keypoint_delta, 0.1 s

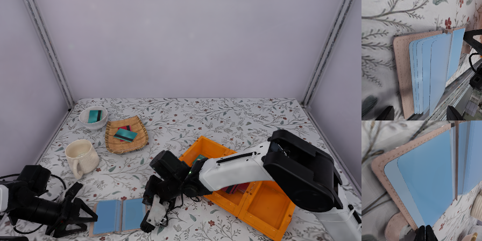R -121 653 382, -68 72 12, -71 -69 13, 0. L -275 636 304, 73 68 8, 67 -73 10, 56. Camera 668, -1 65 76, 100 2 0

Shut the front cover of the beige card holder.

R502504500507506499500501501 L503502500503497500496503499
